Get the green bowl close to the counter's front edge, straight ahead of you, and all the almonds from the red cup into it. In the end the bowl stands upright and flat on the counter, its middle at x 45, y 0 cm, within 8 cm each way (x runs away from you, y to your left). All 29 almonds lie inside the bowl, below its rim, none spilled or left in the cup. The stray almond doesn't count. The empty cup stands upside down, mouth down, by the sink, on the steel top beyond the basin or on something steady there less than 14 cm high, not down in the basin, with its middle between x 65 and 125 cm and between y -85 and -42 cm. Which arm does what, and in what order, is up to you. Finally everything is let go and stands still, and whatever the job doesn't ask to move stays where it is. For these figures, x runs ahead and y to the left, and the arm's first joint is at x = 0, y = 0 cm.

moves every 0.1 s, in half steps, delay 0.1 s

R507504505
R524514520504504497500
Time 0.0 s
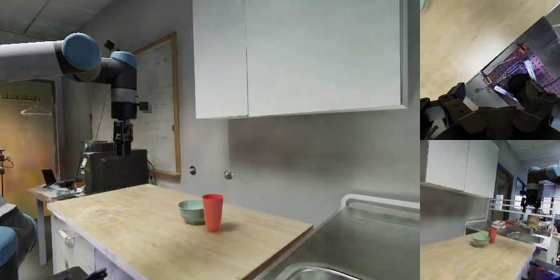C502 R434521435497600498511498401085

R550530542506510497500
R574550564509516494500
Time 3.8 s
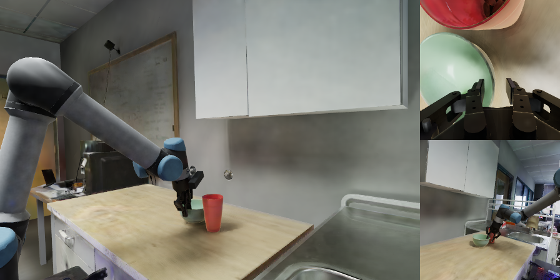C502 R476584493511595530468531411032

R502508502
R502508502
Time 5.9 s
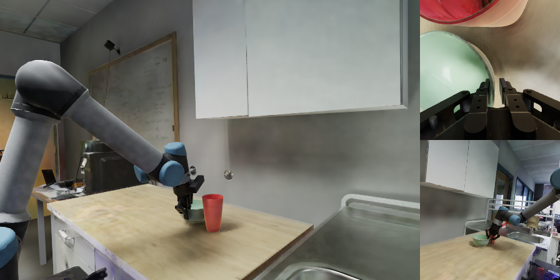C502 R476589494511595529468531411010

hold
R500498500500500500495
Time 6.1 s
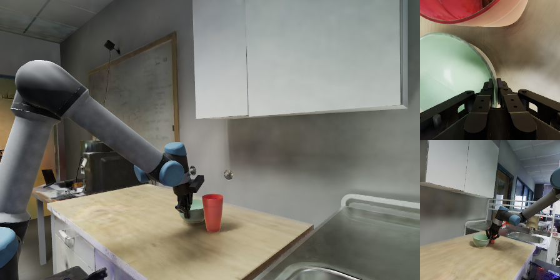C502 R476589494511595529467531411005

R500498500500500500495
hold
R496488503
R493478505
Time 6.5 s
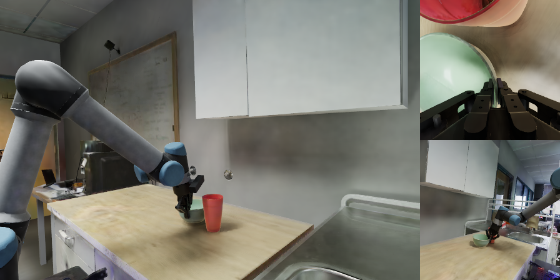C502 R476588494511595529467531411005

R476456516
R462440527
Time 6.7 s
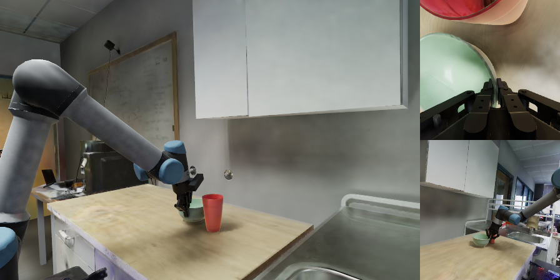C502 R475586495510595529467531411005

R469452522
R488476510
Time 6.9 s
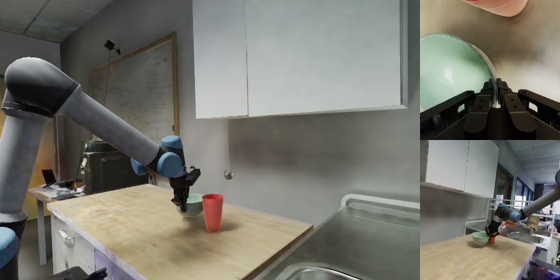C502 R472581497510595529467531411005

R502496502
R502496502
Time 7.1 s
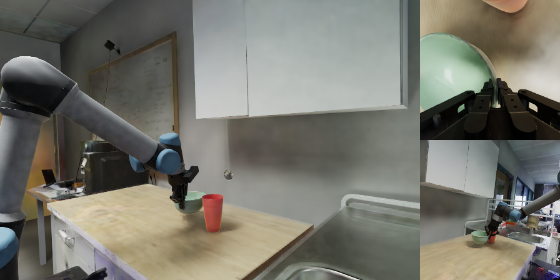C502 R471580498510595529467531411005

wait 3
R499500496
R500500486500494500495
R499504472498486500495
R500506455496478501495
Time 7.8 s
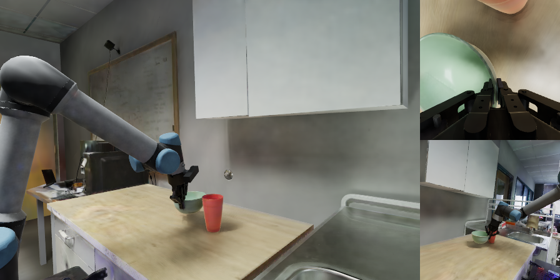C502 R471580496510595529469531410005

R498508441494474501495
R494510430494470501495
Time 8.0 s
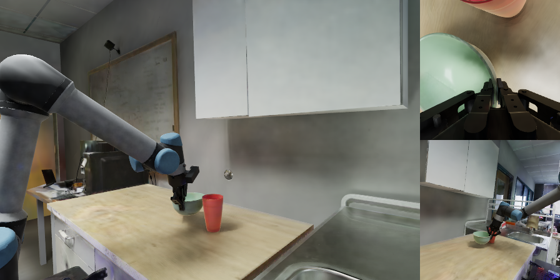C502 R471580492508595529476530408005

R489512425494466501495
R486514419496462501495
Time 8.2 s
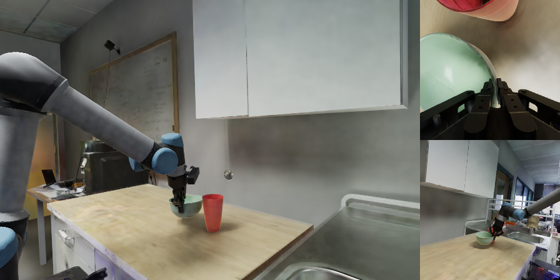C502 R471581486505596527485528405005

R481512416496458503495
R477512415498458502495
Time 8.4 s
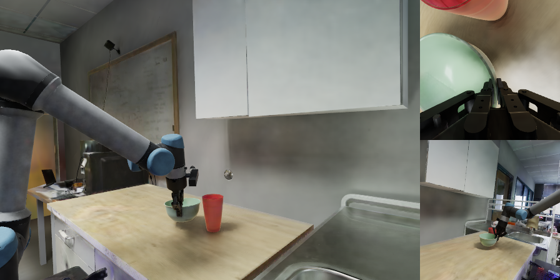C502 R469582478502596526497526404005

R473512417500458502495
R471514424502458502495
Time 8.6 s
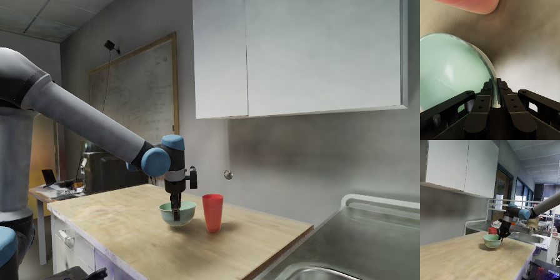C502 R467583471497597526510526404005

R470514430505460503495
R469512436505462503495
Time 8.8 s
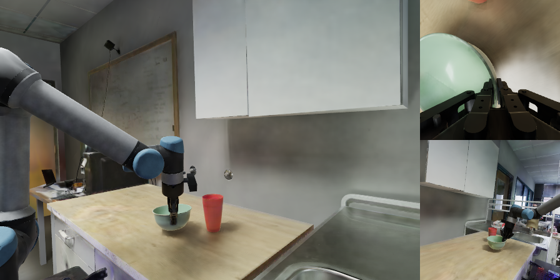C502 R465584464494596526522527406005

R470512442507468503495
R471510452507470503495
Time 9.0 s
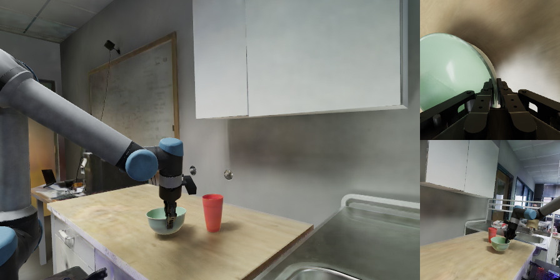C502 R462585458490596526533528410005

R475510462506476501495
R479506473504482501495
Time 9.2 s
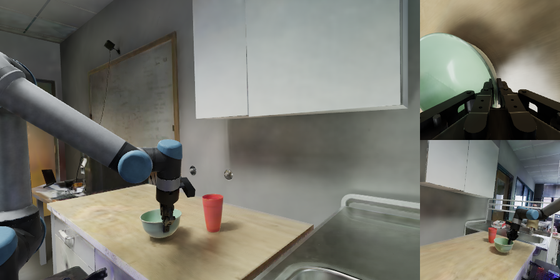C502 R460585454487595527541530414005

R485506484502490502495
R493502493
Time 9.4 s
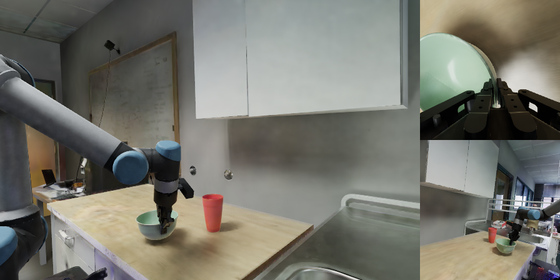C502 R459586452485595528545531416005

R496502499
R498502498
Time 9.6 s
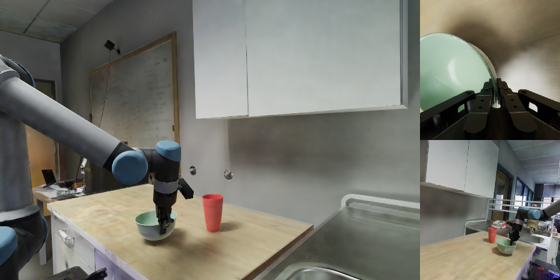C502 R458586451485595528546532417005

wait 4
R498504500
R498506500
R500506500
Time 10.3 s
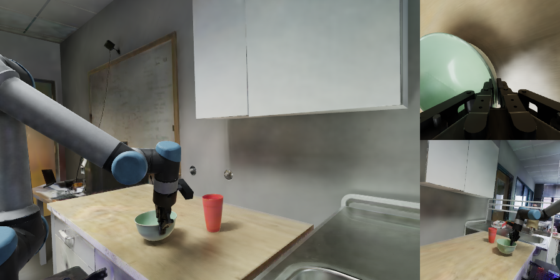C502 R458586451484595528546532417005

R500506500
R500506500
